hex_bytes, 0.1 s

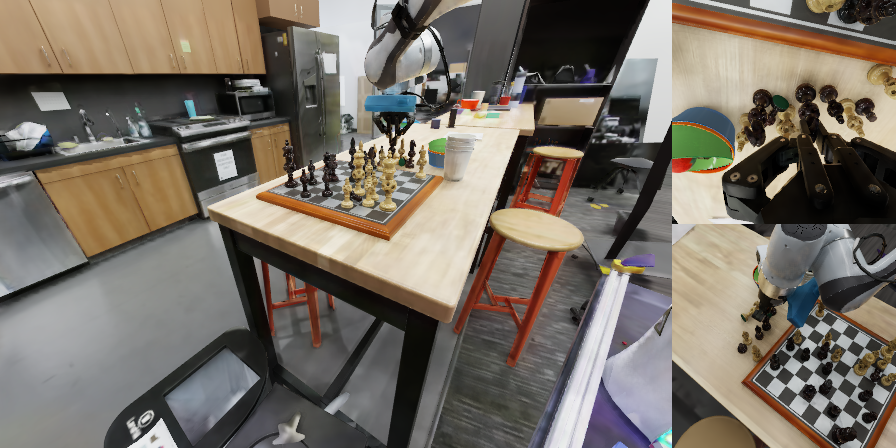R 187 186 879, 12 95 28, -91 -1 42, 14. Camera 271, -1 49 87, 100 3 0

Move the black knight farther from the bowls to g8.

7F07FC78E800800800FFD
